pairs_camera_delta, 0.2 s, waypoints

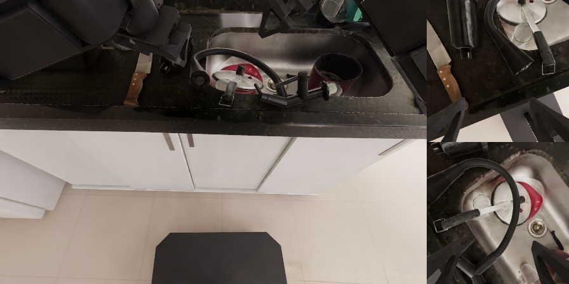R 132 -263 418, -38 19 91, 60 -70 40, 84. L -98 -175 380, 15 17 97, 91 36 -20, 81. Base. Camera 546, 0 -50 -86

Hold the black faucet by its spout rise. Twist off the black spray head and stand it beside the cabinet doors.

R: position x=+0 y=+0 z=+0 grip=-1 | L: position x=+0 y=+0 z=+0 grip=-1 | base forward=+10 left=-3 turn_left=+0.0
